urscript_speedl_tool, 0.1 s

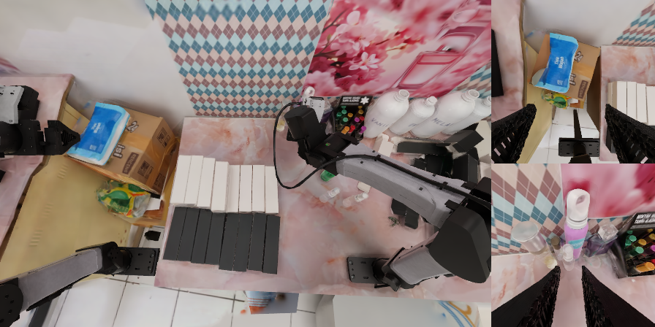R 172 560 364, 14 57 81, 99 -2 -15, 31. L -441 391 221, 1 87 49, 100 0 -2, 94. Camera 705, -2 93 36, 100 2 0

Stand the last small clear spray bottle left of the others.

speedl(in_tool([0.013, -0.012, 0.025, -0.01, 0.03, 0.03]), a=5) # right
rq_move(171) # right
speedl(in_tool([0.000, 0.000, 0.000, 0.00, 0.00, 0.00]), a=5) # left
rq_move(0) # left
